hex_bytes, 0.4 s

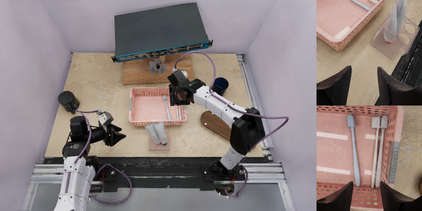R 105 836 478, -9 88 47, 99 4 11, 40. L -161 837 319, 82 34 47, 56 -25 -79, 42. Camera 970, 1 88 48, 100 -1 0

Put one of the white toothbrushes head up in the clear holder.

8637D18597957728409E6800800800800800800866
